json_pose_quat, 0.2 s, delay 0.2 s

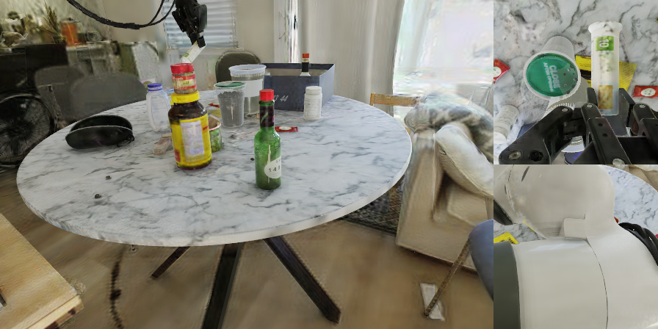R 689 -20 236, 20 -7 -98, 18 98 -3, 27. Camera 85 -659 280, 70 56 -44, 61 -79 -5
{"arm": {"position": [0.689, -0.020, 0.236], "rotation": [0.105, 0.089, 0.990, -0.024], "gripper": 0.027}}

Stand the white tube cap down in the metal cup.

{"arm": {"position": [0.772, -0.048, 0.246], "rotation": [0.194, 0.021, 0.981, -0.010], "gripper": 0.000}}
